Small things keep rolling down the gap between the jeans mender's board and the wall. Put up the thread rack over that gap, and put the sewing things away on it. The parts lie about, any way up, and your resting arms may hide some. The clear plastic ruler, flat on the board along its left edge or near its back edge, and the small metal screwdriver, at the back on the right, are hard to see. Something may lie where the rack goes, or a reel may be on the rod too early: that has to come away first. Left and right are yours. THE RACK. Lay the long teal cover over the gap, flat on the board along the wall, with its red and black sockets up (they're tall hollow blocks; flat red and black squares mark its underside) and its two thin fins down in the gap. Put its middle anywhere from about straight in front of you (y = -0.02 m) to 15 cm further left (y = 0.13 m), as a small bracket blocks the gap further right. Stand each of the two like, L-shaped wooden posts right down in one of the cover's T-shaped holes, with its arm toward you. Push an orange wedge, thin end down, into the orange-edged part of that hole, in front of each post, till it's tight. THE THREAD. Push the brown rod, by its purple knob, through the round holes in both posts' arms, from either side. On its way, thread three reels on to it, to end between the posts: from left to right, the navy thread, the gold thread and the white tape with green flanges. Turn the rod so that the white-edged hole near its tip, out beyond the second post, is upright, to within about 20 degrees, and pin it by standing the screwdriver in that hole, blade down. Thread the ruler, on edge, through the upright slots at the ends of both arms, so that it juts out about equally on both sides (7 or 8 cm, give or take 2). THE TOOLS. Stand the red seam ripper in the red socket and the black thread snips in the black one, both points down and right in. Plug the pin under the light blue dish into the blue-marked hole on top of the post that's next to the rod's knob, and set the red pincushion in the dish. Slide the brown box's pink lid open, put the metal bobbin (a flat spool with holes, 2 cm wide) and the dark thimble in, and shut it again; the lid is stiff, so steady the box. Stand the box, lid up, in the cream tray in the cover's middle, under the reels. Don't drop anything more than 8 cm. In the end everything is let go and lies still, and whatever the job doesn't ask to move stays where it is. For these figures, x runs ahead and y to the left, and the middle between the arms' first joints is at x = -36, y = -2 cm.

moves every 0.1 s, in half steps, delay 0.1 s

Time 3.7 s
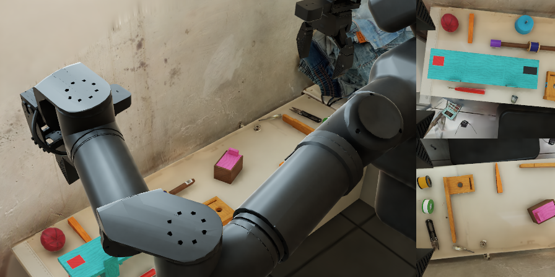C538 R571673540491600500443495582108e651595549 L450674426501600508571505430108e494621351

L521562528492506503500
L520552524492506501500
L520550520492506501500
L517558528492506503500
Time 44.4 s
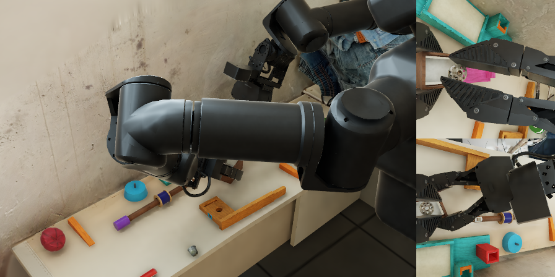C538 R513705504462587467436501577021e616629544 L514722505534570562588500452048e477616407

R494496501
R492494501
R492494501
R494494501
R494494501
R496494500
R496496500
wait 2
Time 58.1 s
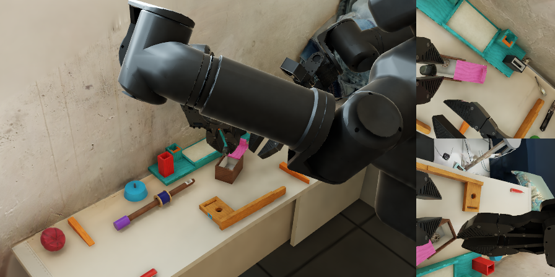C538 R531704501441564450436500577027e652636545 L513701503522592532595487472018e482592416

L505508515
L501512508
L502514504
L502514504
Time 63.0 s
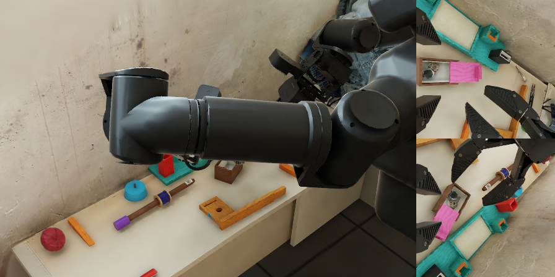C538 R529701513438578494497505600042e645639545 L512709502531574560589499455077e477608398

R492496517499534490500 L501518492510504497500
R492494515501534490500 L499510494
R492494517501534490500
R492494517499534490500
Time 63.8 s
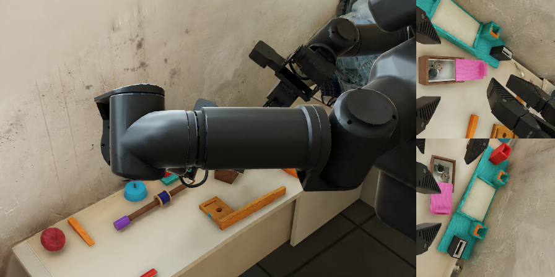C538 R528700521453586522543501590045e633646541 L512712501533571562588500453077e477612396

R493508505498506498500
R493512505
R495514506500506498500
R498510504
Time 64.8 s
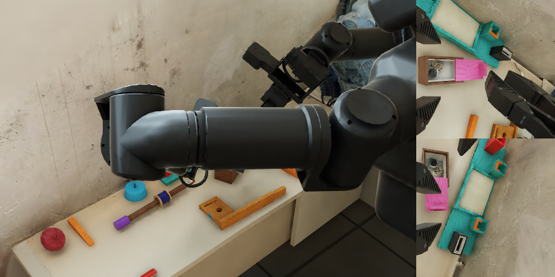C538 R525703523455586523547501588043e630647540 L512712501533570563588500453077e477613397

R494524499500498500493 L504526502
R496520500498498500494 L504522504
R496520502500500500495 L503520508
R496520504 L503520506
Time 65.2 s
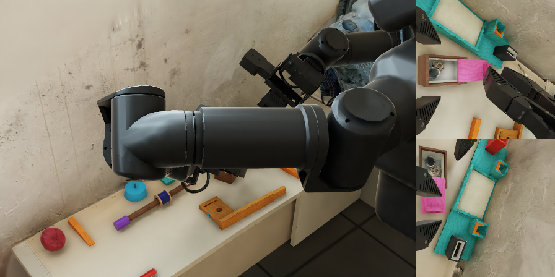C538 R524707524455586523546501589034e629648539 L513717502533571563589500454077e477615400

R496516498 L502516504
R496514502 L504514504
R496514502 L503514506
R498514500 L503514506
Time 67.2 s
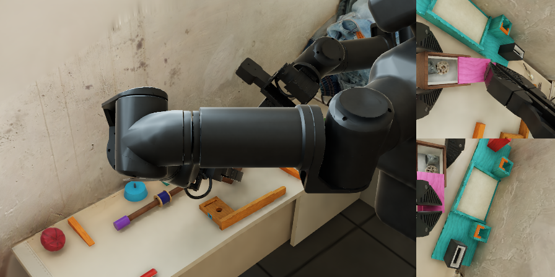C538 R521712521455586523546500589008e627651537 L513722504532571563589500455048e477618403

R487500473
R488500477
R488500477
R487500473
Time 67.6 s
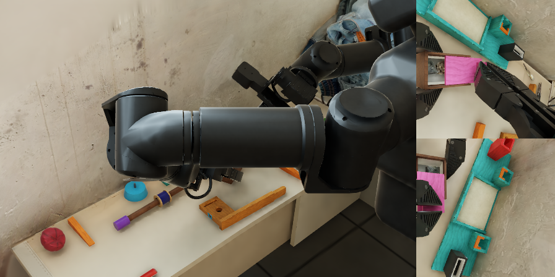C538 R519712517455586523546500589008e624652536 L513722504532571563589500455048e477618403

R490500479
R492500481
R490500481
R490500479
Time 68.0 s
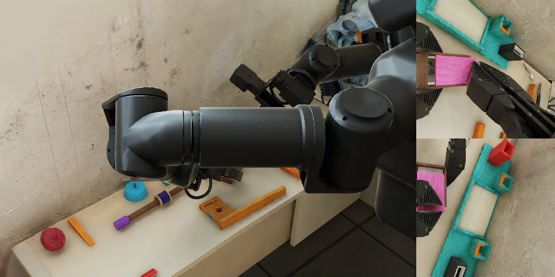C538 R518712514455586523546500589008e622653534 L513722504532571563589500455048e477618403

R490500479
R493500485
R495500489
R495500491
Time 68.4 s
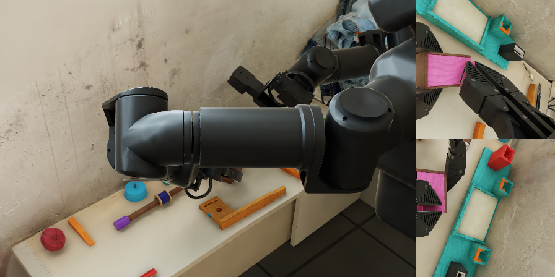C538 R517712513455586523546500589008e621653534 L513722504532571563589500455048e477618403

R497500492
R497500492
R497500492
R497500492
R497500492
R497500492
R497500494
R497500494
R497500492
R497500492
R497500494
R497500494
R497500494 L500498502500500500522
R497500494 L500498500500500500522
R498500496 L500500500500500500519
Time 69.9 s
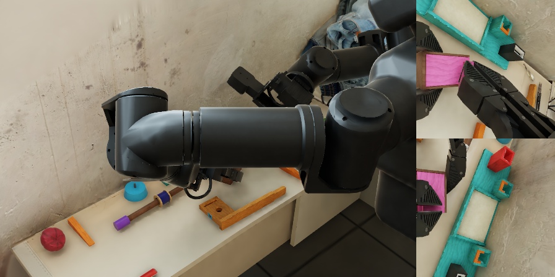C538 R517712511454586522545501589008e620653533 L514722504532571563589500455061e477618403

L498500500500500500508
hold
hold
hold
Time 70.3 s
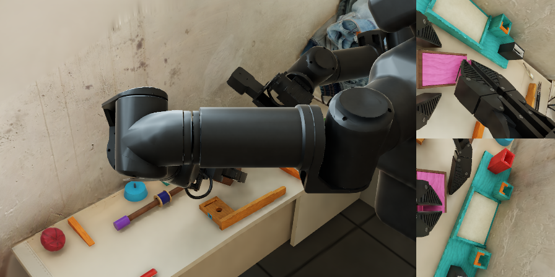C538 R517712511454586522545501589008e620653533 L514722504533571563589499454068e477618402

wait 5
L495488493
L491474485
R500484500 L489460473
R500468500 L487450465
R491448507502508500493 L483444464
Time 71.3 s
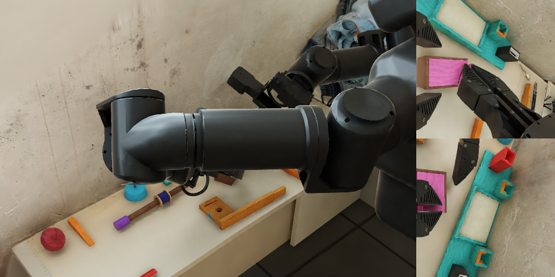C538 R518710511456587522546501589008e619653533 L511715499532571563589499455068e477614395

R484434515502516502493 L483444464
R471450525500526504493 L468472461
R464472537500532502493e460482494 L452498457
R476490524500520500493e472478501 L463510472
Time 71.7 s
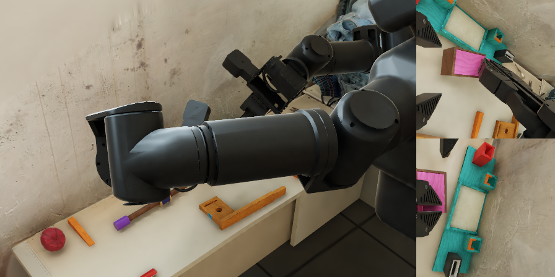C538 R514702517460587530561501579008e614651533 L505708491533570563589499454068e478612384

R475488526502520500493 L474508483
R472490535502528500493 L480506484
R478490524500518502493 L481508486
R478496522500510502493e479474506 L494504495
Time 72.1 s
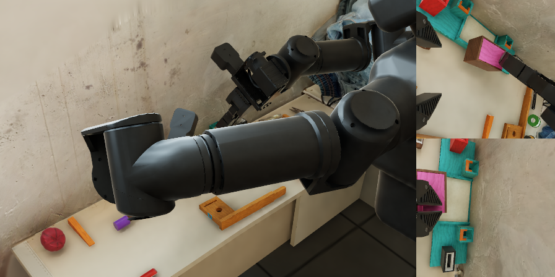C538 R510701522466587536572500570008e608648531 L500709488532571563589500455068e479613380

R475502528502510502493e477466508
R477500530504508500493
R482502520
R482500516500504500493
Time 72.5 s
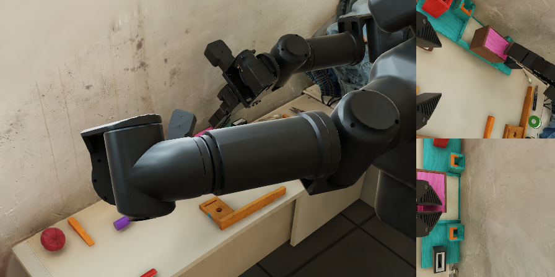C538 R505702527467587538576500565008e605644532 L500709488533571563589500454068e479613380

R487500513
R487500511e489472509
R489500511e491468513
R490496519
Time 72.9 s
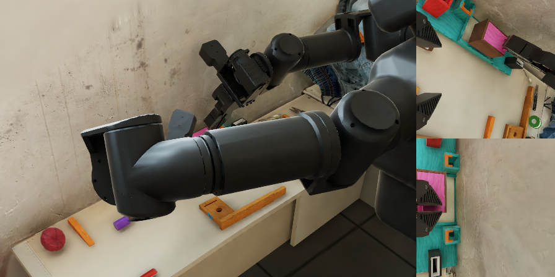C538 R503703528468587537576500564008e603642532 L500710488533571563589500454068e479613380

R490498517
R493500509
R496498502
R496496500e497486506
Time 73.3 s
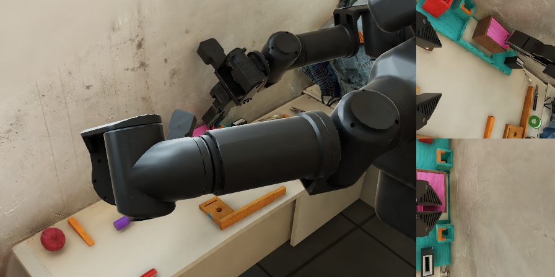C538 R502703531469587538577500564008e602640533 L500710488533571563589500454068e479613380

R496496500e497486506
R496494502
R498496500
hold
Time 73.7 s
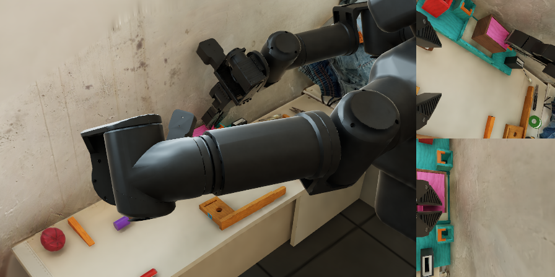C538 R502703531468587538577500564008e602638533 L500710488533571563589500454068e479613380

hold
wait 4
R500506500
R500512500502500502493
R502518502
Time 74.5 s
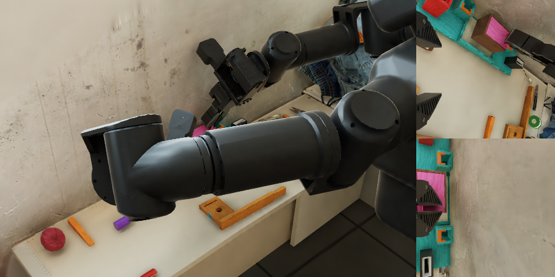C538 R501703531467586539577500564008e602639533 L500710488533571563589500454068e479613380

R502522500
R502520500e494492499
R502518502e494490501
R502512504
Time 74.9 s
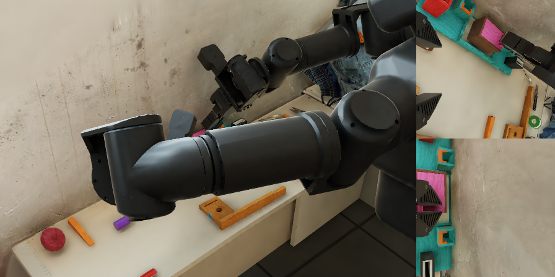C538 R502707530467586538576500565008e602639533 L500710488533571563589500454068e479613380

R500512502
R500516502
R500514500
R500508500
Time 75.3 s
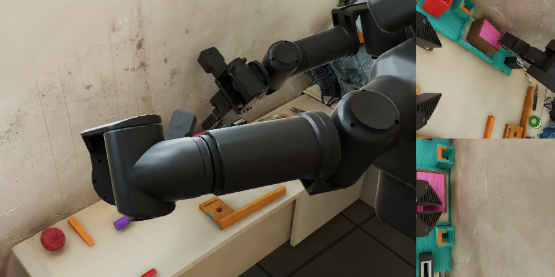C538 R502709531467586539576500564008e602639533 L500710488533571563589500454068e479613380

Re494492499
Re494492499
hold
hold
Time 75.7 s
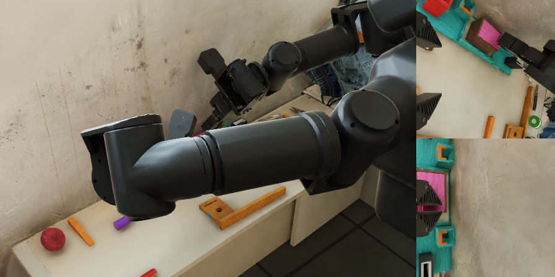C538 R502709531467586539577501564008e601638533 L500710488533571563589500454068e479613380

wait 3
R500502500500502498514
R502502500500502498514
R502502498500500500512
R500502498500500500505
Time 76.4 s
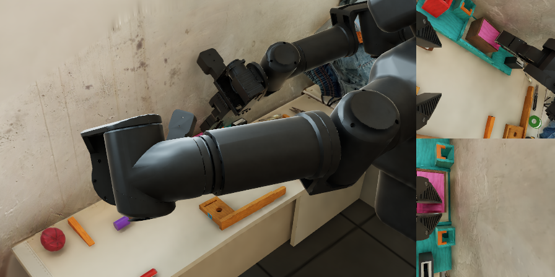C538 R502709531468586539577500564019e601638533 L500710488533571563589500454068e479613380

hold
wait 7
R502482498
R502464496
R516454480
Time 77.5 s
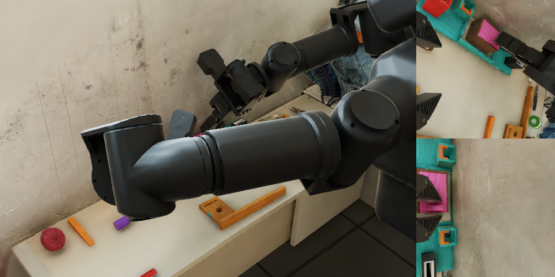C538 R503708529469587539577499564020e601638533 L500710488533571563589500454068e479613380

R527450469
R537464453 L515498508
R541472448 L533498515500504500500
R525484468e509482513 L529498511
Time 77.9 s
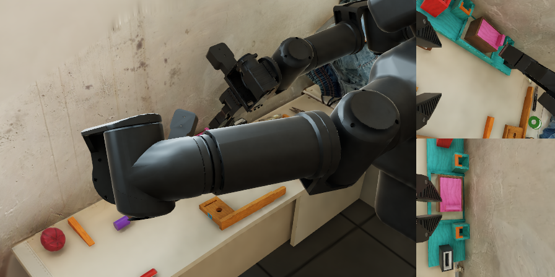C538 R510701521469586539577499564020e604636535 L503709490533571563589500454068e479613381

R517468490e506464519 L537498516502504498500
R521442508 L556496524502506496500
R518440506 L564494525502508496500
R513436515 L560494526504508496507
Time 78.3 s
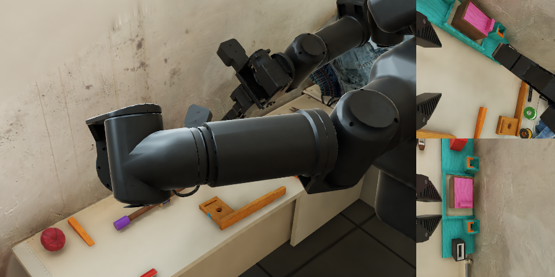C538 R515695518469587539577499564020e606631539 L512709493536569562587500450068e478612387

R514428525e517436528 L565496529504510496507
R513420531e519422530 L571494531504512496505
R506444525 L544496519502508496500
R504452520 L542496518502506496500
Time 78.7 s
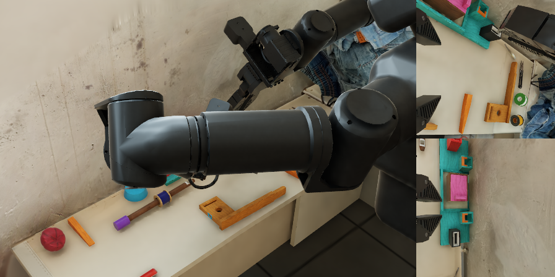C538 R518683522468586539577499564020e609621543 L524708499541567562583499445074e477613395

R510446519e519446516 L556496526502508496500
R509432527e522432516 L569494531504512496500
R504450522 L544496519504508498500
R503466514 L542496518502506496507
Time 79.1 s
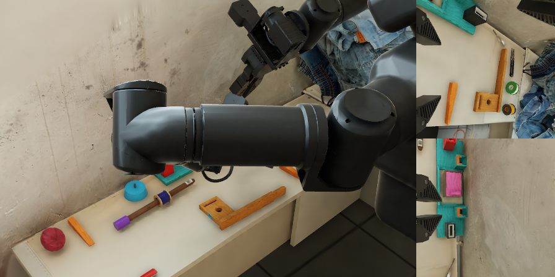C538 R520674526468586539577500564020e612613545 L534707503546565560580499440074e477614403

R505472509e512456505 L556496526504508496507
R505466513e514444505 L569494533504512496505
R503472514 L540498520502508498500
R499484510 L540496522504506498500
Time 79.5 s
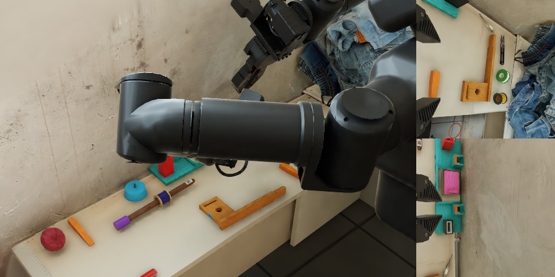C538 R521671526468587539577500564020e613607545 L544706507551563559576499435081e477615410

R498492504e502464498 L552496527504508496500
R498492502e500454496 L569494531505512494500
R497488506 L540496520502506498500
R498490504 L540496520502504498500
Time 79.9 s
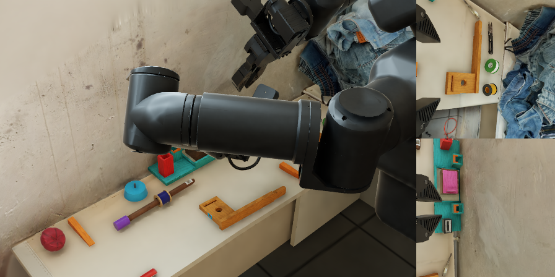C538 R521671527468587539577500564020e613601545 L554706512556560557572499431081e479617418

R498494500e501464494 L554496527502506498500
Re499456492 L567496529502510496500
R502496504 L538498520502506498500
R502500502 L530506519
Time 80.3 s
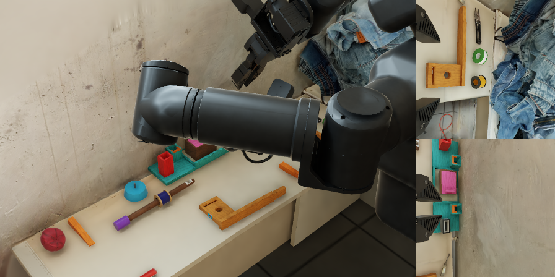C538 R521670527468586539577500564020e613597544 L566705517560558555568500427081e482620427

L530512521502502498500
Re499460490 L536512518
Re497458490 L525512515500502498500
R500496504 L523508514
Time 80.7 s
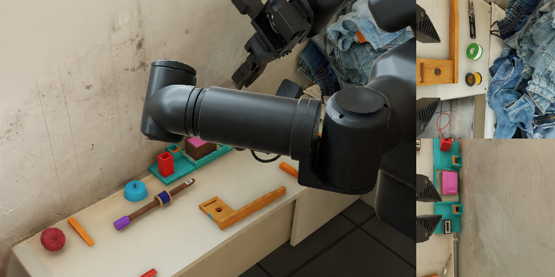C538 R521670527468586539577500564020e613594543 L571707520561557555567500426081e484623432

L511504509
L507506507
Re499474492 L505510509
Re499472492 L507512509
